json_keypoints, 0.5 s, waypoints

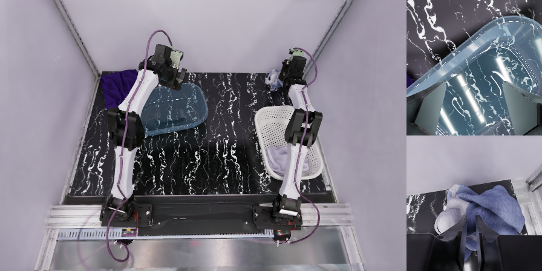R 699 -411 108, 90 -13 -41, -14 -99 0, 12. L 551 155 154, 58 -24 -78, -38 -93 0, 80. Camera -147 31 958, 47 -3 -88, 1 -100 4
{"right": {"points": [590.8, -394.7, 157.1, 701.4, -394.5, 107.9, 696.7, -426.6, 107.9]}, "left": {"points": [481.5, 183.2, 247.5, 531.8, 108.4, 153.7, 569.5, 201.3, 153.5]}}

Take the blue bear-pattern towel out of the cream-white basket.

{"right": {"points": [598.4, -397.9, 139.3, 709.4, -403.8, 92.8, 706.5, -423.6, 92.7]}, "left": {"points": [482.1, 182.4, 240.7, 531.7, 108.5, 145.9, 568.8, 201.7, 145.7]}}
